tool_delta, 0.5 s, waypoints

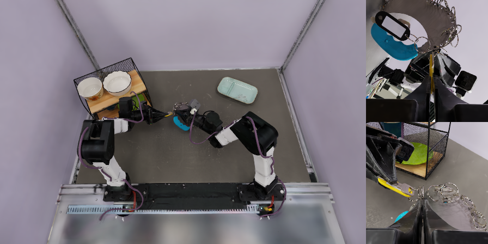R -50 825 520, -83 -9 55, 55 -5 83, 2. L -112 824 506, 91 26 34, 3 -83 55, 4. Camera 960, -3 87 49, 100 3 0

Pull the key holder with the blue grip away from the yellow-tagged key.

R500498500502500501498 L503500501501502499496
